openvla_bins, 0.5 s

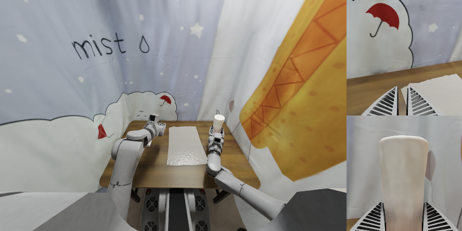R 351 101 779, 39 -57 73, 92 17 -36, 63. L -76 66 707, 22 -11 97, 97 15 -20, 14. Base. Camera 696, 0 -78 -63

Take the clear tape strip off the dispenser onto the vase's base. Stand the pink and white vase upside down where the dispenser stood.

149 148 136 137 127 149 118 195 92 120 141 148 141 13 128 128 128
